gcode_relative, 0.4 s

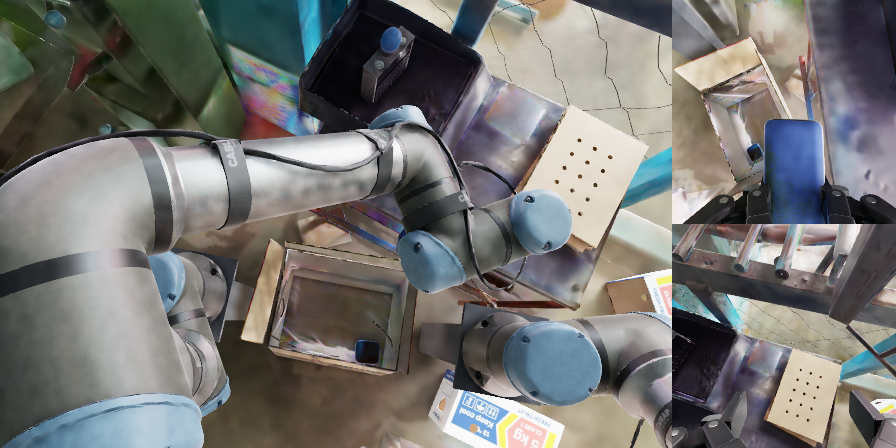R 367 -372 1042, 48 0 -88, 0 -100 0, 88. L 158 -121 706, 2 26 -96, 91 -41 -10, 36. Camera 3 14 1527, 20 4 -98, 19 -98 0

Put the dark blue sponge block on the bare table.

T2 G91 G1 X74.0 Y-45.5 Z38.3 A-1.6 B-1.9 C5.8 S0.0
